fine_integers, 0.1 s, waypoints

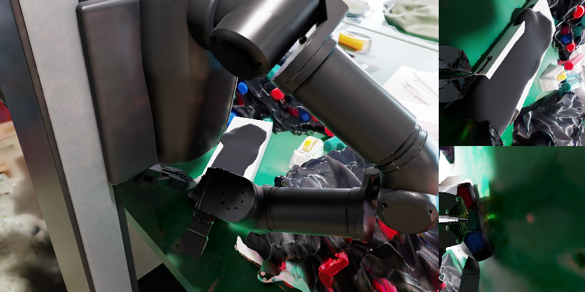R 135 1 32, 52 52 -68, -46 84 28, 0. L 133 90 24, 78 -30 -55, -35 -94 1, 1. Camera -402 -561 716, 57 59 -57, 72 -70 0
13548,62,3155,-4594,23490,5780,0,13321,9024,2409,25799,-4638,13849,123

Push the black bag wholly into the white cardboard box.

15005,861,3907,-4535,23341,5813,0,13337,9065,2410,25765,-4616,13816,0
